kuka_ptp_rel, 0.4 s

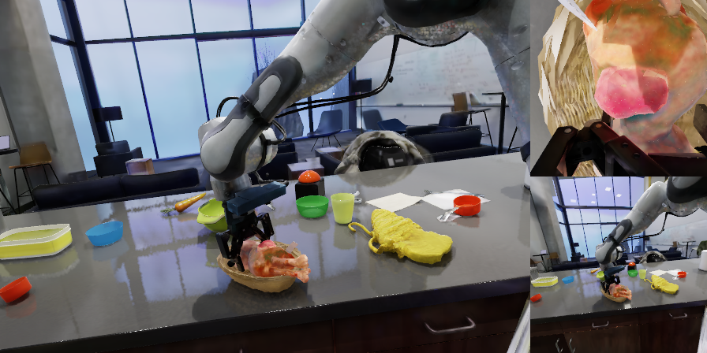R joints -2 21 14 -112 -7 121 19, 546 104 48, -21 -5 -98, 6 100 -6, 73. Camera 27 492 425, 73 -64 -25, -67 -73 -11

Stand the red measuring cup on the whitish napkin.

PTP_REL {A1 -1.61, A2 -6.45, A3 0.08, A4 3.26, A5 1.72, A6 -8.98, A7 -4.28}
GRIP(72.4)
